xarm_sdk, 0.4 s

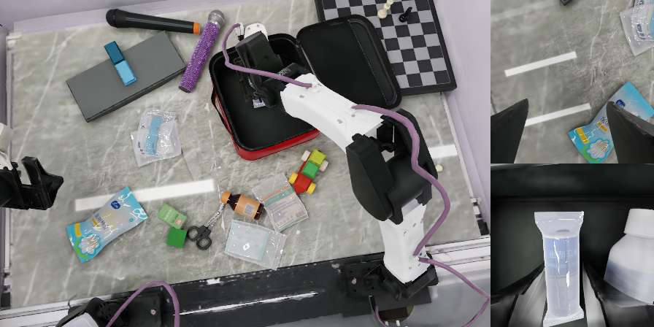R 500 -77 26, 60 13 -79, 21 -98 0, 38. L 308 390 162, 66 -18 -73, -26 -97 1, 85. Camera 146 -5 767, 20 -2 -98, -14 -99 -1
right.set_servo_cartesian([500.4, -76.5, 26.1, -180.0, -37.8, 12.1])
right.set_gripper_position(381)
left.set_servo_cartesian([307.6, 389.5, 162.1, 179.3, -43.5, -14.5])
left.set_gripper_position(850)

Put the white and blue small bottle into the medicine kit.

right.set_servo_cartesian([495.6, -78.1, 71.0, -180.6, -36.2, 12.7])
right.set_gripper_position(374)
left.set_servo_cartesian([307.4, 389.4, 161.9, 179.2, -43.4, -14.5])
